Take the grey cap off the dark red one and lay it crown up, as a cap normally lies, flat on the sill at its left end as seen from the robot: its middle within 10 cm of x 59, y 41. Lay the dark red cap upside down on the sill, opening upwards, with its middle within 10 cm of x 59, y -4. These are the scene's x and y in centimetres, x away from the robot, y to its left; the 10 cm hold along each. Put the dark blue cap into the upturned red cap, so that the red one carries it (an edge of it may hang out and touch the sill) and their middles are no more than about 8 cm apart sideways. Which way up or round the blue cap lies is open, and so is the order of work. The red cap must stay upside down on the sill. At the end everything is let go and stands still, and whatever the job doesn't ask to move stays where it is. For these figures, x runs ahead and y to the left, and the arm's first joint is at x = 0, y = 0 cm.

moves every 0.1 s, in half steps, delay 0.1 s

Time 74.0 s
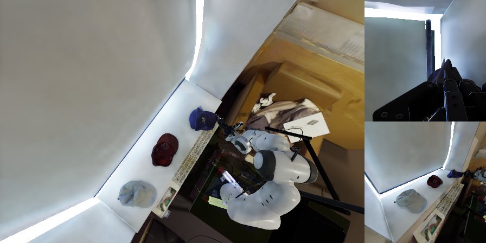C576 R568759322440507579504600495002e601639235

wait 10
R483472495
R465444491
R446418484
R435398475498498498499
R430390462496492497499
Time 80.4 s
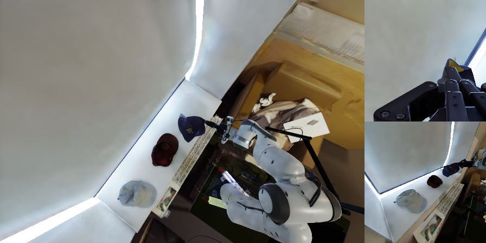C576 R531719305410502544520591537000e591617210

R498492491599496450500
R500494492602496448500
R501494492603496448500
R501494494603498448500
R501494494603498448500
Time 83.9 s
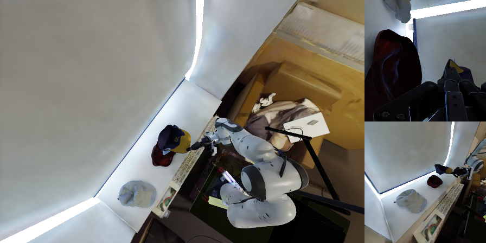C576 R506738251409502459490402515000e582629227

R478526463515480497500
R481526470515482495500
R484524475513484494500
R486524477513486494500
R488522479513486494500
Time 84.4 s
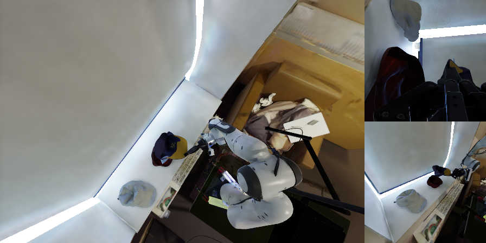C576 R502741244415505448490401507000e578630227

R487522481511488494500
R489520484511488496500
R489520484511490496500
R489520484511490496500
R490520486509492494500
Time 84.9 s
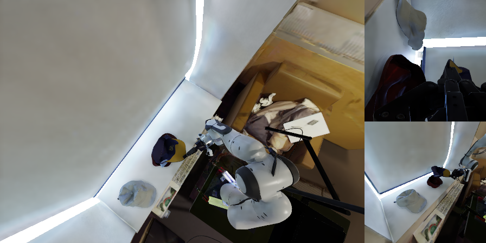C576 R500742240418507443490401502001e576630227

R493518493507494495500
R494514497507496495500
R498514500505496495500
R498512502505498495500
R498512502505498495500
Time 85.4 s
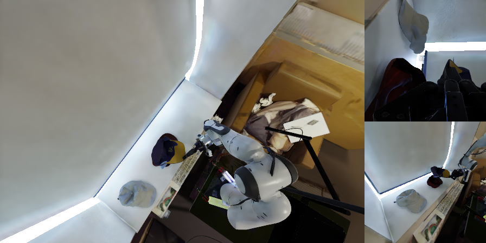C576 R500743238420508441489401500001e576630228

R498510500505498495500
R498506500
hold
hold
R504498501
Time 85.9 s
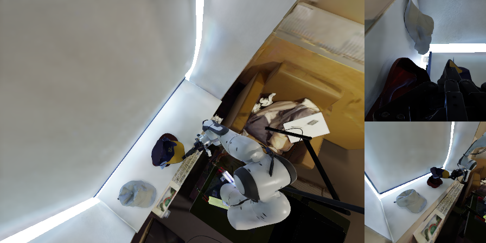C576 R499745238421511440487401498001e575630227

R504498501
R504496501
R502496498
R500496498
R500496498
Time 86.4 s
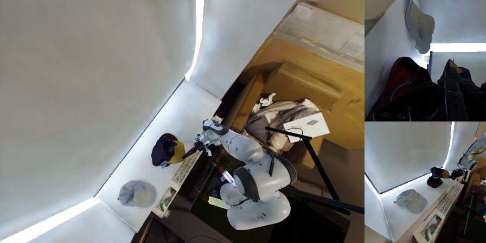C576 R499745239421512440487401498001e575630227

R500496498
R500496498
R500496498
R500496498
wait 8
R489526492
R480548486
R476558485
R470568486
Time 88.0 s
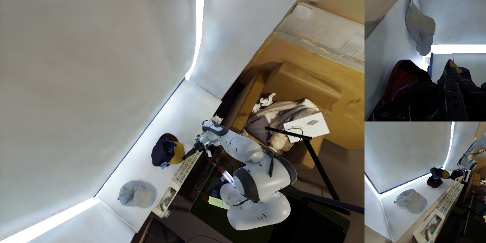C576 R499746237421512439486401498001e574631227

R467568492
R465564500501504506500
R466556508501504506500
R469544512503506507500
R468540516503506507500
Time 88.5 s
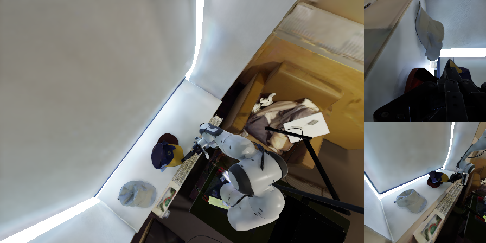C576 R497754233422512438485401499001e571635231

R470536517503506505500
R470536517503504505500
R468536516503504505500
R468538516503504507500
R469536514503504507500
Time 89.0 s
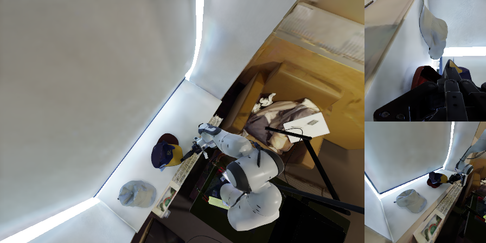C576 R496757233422512439485401499001e570638233

R473534513503504505500
R475528514503504505500
R477524512503506505500
R477522512503506505500
R477520512503506505500
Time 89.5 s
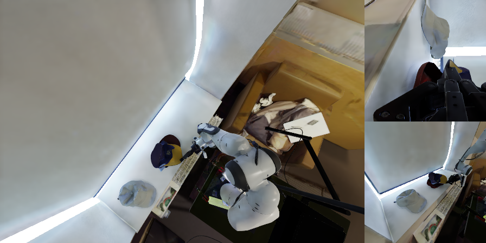C576 R495759234422512439485401499001e569640235

R482518509
R489514506
R495510507
R501506506
R503502505
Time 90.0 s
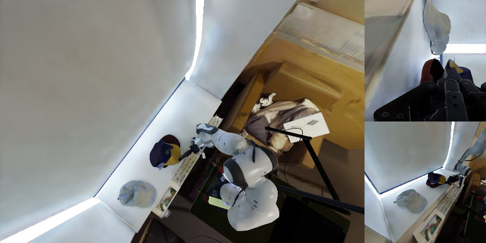C576 R492762235421511440488401498000e569642236

R504500503
R504498503
hold
R502496500
R500496498
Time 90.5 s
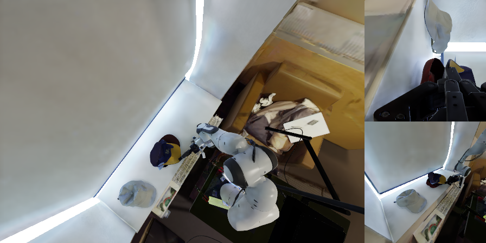C576 R492762236420512441487401498000e569642236

R501496496
R501496496
R498500489512498490539
R497506485526496481539
R498516479536496470540
R497518471540494463540
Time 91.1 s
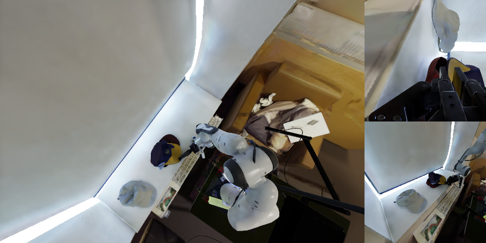C576 R492765236421519442482402492017e569641235

R520510469533496468539
R544502470525496474531
R573478479516498483528
R590464489508500491519
R583460493505500495510
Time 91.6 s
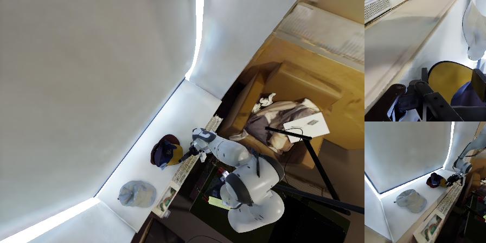C576 R495768233427541445467409476060e567631225

R584424496502498498524
R584388496502496500522
R565398492500494500522
R543420488500496500513
R524448480498496500505
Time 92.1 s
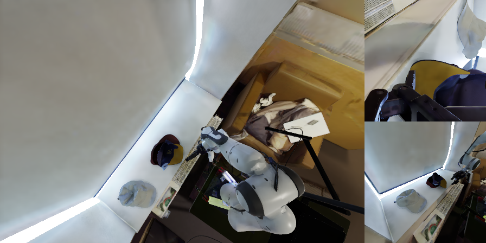C576 R508758236427544448465410474086e573623217

R515472474496494499500
R513484474496492501500
R512486478496492501500
R509488485498494502500
R505490493
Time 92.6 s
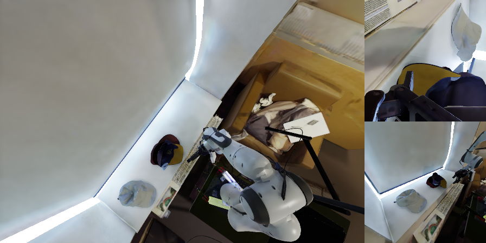C576 R509754234428543446465410474088e575620213

R503492496
R500494498
hold
hold
hold
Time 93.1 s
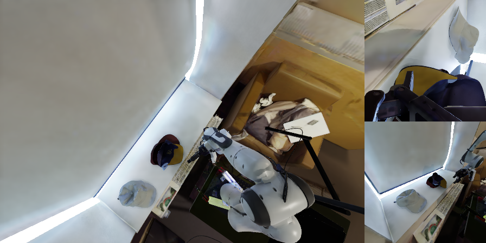C576 R510753233428543445466410474088e575619212

hold
hold
hold
hold
hold
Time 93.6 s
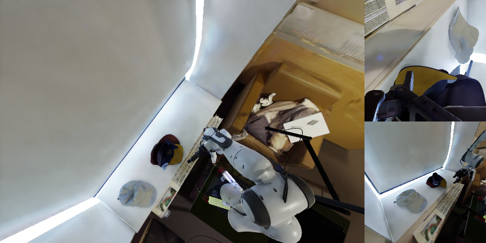C576 R510753233428543445466410474088e575619212

hold
hold
hold
hold
hold
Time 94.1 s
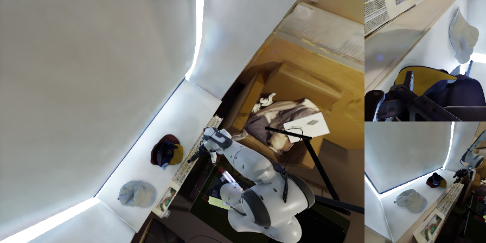C576 R510753233428543445466410474088e575619212

hold
hold
hold
hold
hold
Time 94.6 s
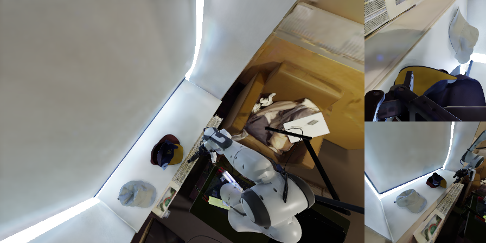C576 R510753233428543445466410474088e575619212

done
